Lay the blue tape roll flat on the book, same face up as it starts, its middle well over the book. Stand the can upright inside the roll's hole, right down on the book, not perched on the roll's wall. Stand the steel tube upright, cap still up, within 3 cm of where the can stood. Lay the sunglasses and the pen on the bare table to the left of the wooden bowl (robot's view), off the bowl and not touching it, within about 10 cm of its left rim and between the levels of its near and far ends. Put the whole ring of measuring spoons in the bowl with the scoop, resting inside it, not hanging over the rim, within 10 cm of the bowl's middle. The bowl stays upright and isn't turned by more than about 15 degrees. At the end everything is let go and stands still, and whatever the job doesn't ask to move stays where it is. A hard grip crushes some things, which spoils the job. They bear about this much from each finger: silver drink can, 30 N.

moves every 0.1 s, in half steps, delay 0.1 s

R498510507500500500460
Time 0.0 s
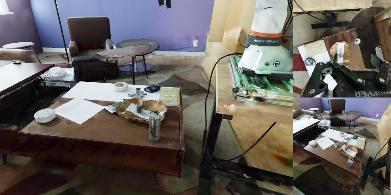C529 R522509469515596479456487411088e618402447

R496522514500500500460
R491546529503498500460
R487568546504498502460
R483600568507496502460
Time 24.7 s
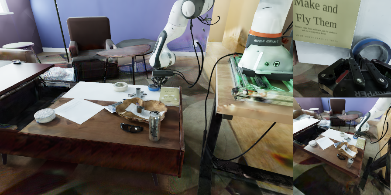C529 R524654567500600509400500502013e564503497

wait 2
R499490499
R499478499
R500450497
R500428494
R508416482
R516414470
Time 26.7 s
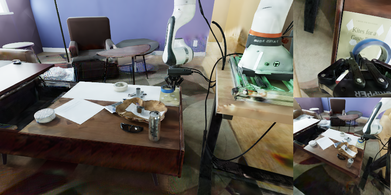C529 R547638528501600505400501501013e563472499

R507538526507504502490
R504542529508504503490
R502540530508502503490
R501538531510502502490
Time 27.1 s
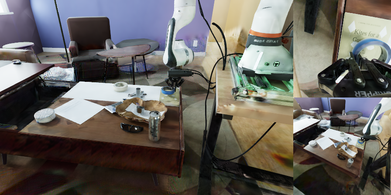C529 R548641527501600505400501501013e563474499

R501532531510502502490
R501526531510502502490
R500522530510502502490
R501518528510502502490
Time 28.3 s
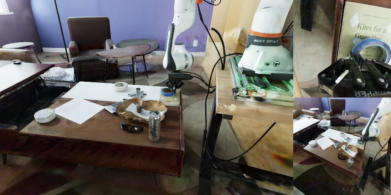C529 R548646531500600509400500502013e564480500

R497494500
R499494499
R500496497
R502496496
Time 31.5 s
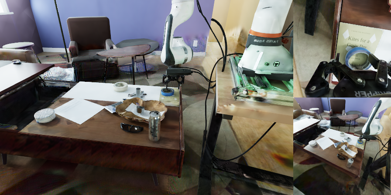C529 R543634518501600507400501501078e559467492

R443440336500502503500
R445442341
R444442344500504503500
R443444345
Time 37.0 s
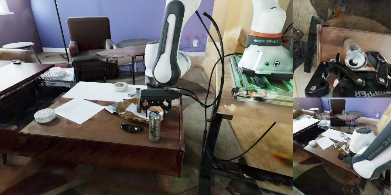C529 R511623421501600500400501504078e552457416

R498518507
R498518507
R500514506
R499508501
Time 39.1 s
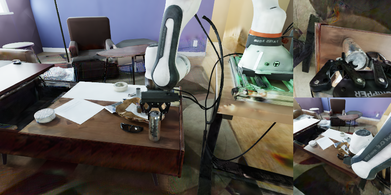C529 R511626422500600501400500502054e551460415

hold
hold
hold
hold
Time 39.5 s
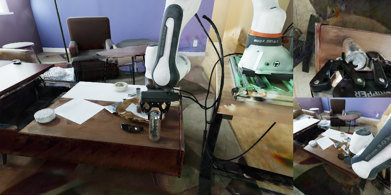C529 R511625422500600501400500502054e551460415

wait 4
R500488500
R500474500
R500440506500496500500
R502412511
R512392540500492500500
R523384565500488497500
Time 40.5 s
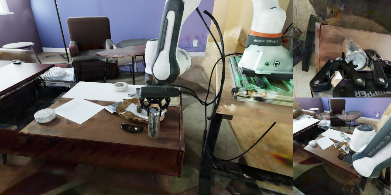C529 R510619423499600501400499501054e553454417

R539398604499482496500
R550418635498480494500
R555446659496476493500
R553466672498474494500
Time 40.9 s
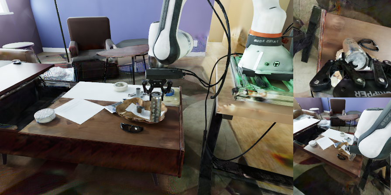C529 R513605438498600502400498494054e557441425

R549482670497472497500
R545492666499472499500
R543498660499470499500
R538500658499470499500
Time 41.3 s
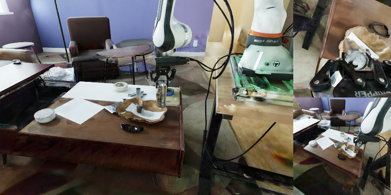C529 R521602466500600501402500481054e557437446

R537500657499470501500
R534500657499470501500
R534502659499472501500
R530502663499474501500
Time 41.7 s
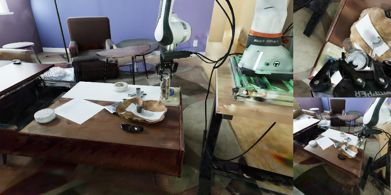C529 R529602491500600501406500467054e560436464

R527506663499476501500
R527512660499478499500
R525522643497482497500
R522530627496484496500
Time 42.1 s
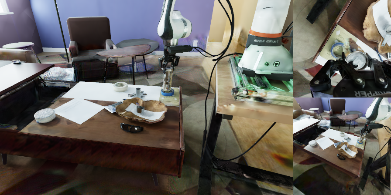C529 R534601513498600502409499458054e565436478

R513542590496488496500
R506550561496492496500
R499546533498494494500
R495538515498496494500
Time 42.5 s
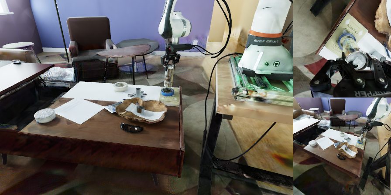C529 R538603530498600501412499453054e569440487

R493530507498496494500
R494522505
R494518505
R496516504
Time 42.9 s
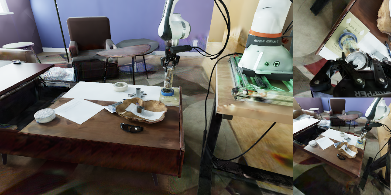C529 R538605531498600501412499452054e568442488

R497516505
R500512506
R500508503
hold
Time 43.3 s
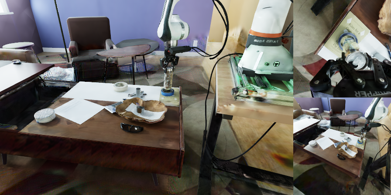C529 R537607531500600500413500450054e567444488

hold
hold
R501496499
R501496499
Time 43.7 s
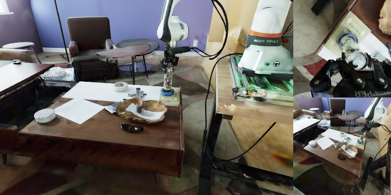C529 R537608531501600500413501451054e566444488

R501496499
R501496499
R501496499
R501496499
R501496499
R500504503
R498510507
R498518507
R498526507
R498534507
R498540507
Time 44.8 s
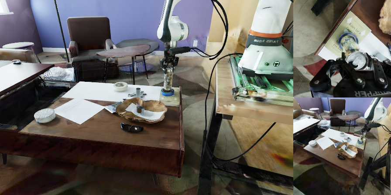C529 R537608531501600500413501451054e566445488

R495534507
R495532507
R494532508
R493530507
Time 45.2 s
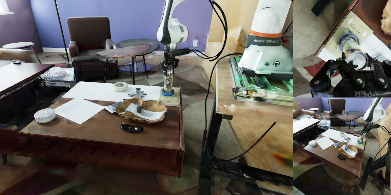C529 R538611531502600500413501451054e565448489

R494532505
R494532505
R493530504
R491526505
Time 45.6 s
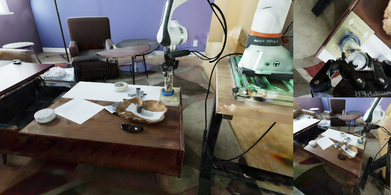C529 R538614531502600499413502451054e564450489

R490520506502500506500
R490516506502500506500
R491514508502500506500
R491514508502500506500
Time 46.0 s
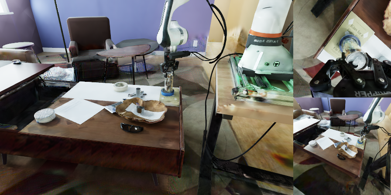C529 R538615531502600499412501452054e564451490

R493512507
R496510504
R497506503
hold
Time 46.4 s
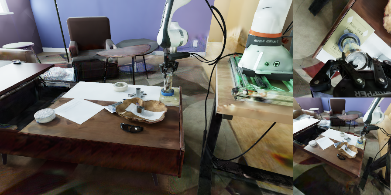C529 R537617532500600500412500453054e565452492

hold
hold
hold
R501498499
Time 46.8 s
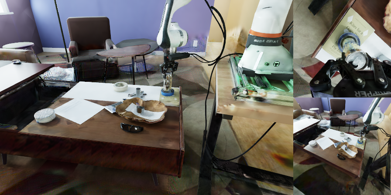C529 R537617532500600500412500452054e565453492

R501498499
R501498499
R501498499
R501498499
R501498499
R501498499500500500522
R501498499500500500522
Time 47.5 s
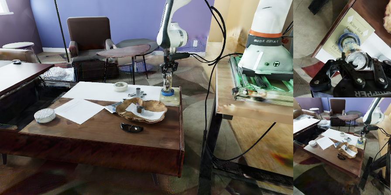C529 R537617532500600500413500451056e565453492

R501498499500500500519
R501498499500500500509
R501498499
R501498499
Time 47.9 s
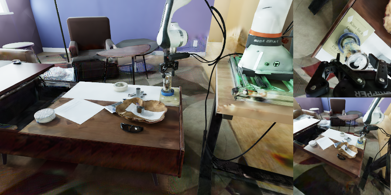C529 R537617532500600500413500451076e565452492

R501498499
R501498499
R501498499
R501498499
R501498499
R501484499
R501470499
R500438500
R500412500
R486406496
R472408490
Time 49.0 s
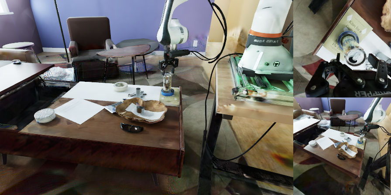C529 R536611533498600501413499451076e566448490

R433436482
R401462475498502494500
R368498475498504494500
R344526480499504493500
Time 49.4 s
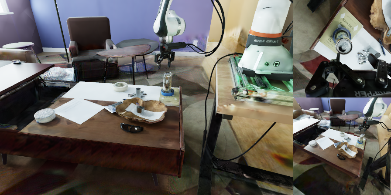C529 R526600531497600500413498450076e565441483

R335554488499504493500
R333578498502504493500
R348602506502504493500
R360618511503504492500
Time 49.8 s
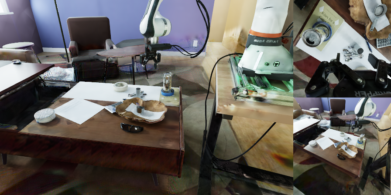C529 R502603526496600499413496450076e557449477

R390626514503504492500
R414628517503502492500
R445614516503502492500
R466598516503502492500
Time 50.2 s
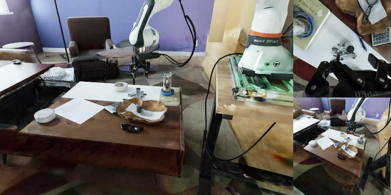C529 R487617525496600498413496451076e550467476

R481568514503502492500
R488542511503502492500
R492522509503502492500
R495514507503502492500
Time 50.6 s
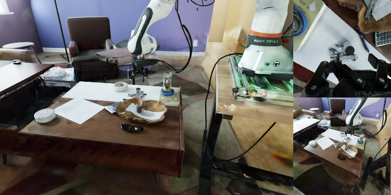C529 R484626526497600499413497451076e549477477

R498510504503502492500
R500512503503502492500
R501514501502502493500
R500512500
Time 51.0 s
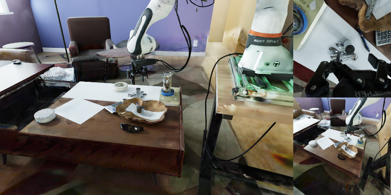C529 R484626527499600499413499451076e549478477

R500508500
hold
hold
hold
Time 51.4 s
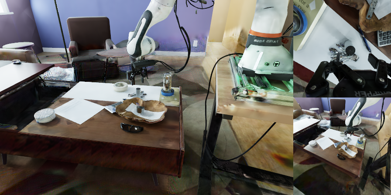C529 R483628527500600500413500451076e548480476

R500496500
hold
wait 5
R504516499500500500480
R508536501500500500480
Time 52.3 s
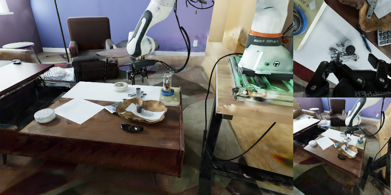C529 R483628527500600500413500452074e548481476

R508550501500500500484
R505558503500500503494
R498558504
R493544507
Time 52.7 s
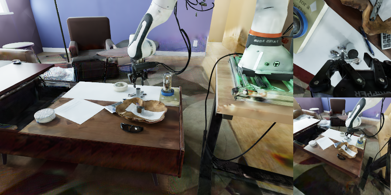C529 R486632526502600500413502451056e548484476

R488536508
R484532506501502507500
R484530506501502507500
R486530505
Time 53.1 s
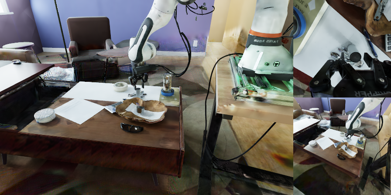C529 R486636527502600500413502451056e549488477

R487532503
R487532503
R487528503
R487522503
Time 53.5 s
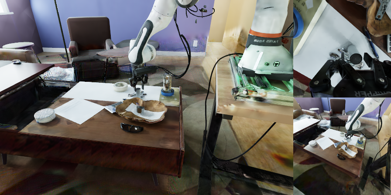C529 R486639527502600500413502451056e549491477

R488516505
R488512505
R490510504
R491510502
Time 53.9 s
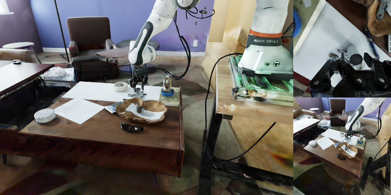C529 R486640527502600500413501451056e549493477

R494508502
R496506501
R497504500
hold
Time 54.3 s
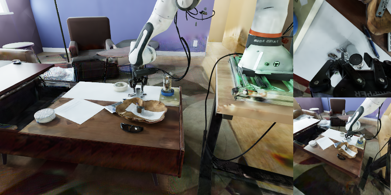C529 R485642527500600500412500452056e550494478

hold
hold
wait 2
R503498500500498497460
R503498500500498497460
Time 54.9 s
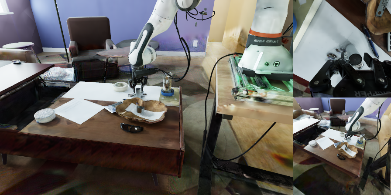C529 R484642527499600500412499452056e550494478

R503498500500498497460
R503498500499500499460
R503498500499500499467
R503498500499500499467
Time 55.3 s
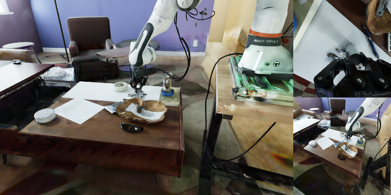C529 R484642527499600500412500452033e550494478

R503498500499500499467
hold
hold
hold
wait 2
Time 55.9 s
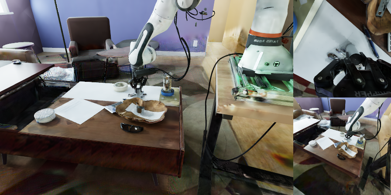C529 R485642527500600500412500452033e550494478

hold
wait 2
R499484499
R499470499
R499442493500496500490
